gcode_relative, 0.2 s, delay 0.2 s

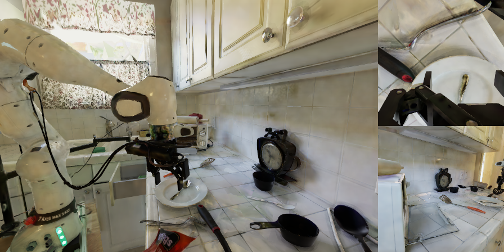R 332 -298 96, 7 4 -100, -52 86 0, 81. Camera 130 -728 368, 55 82 -15, 83 -56 -2

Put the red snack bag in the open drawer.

G91 G1 X-11.4 Y-20.7 Z8.9 A0.8 B0.4 C0.9 S87.5
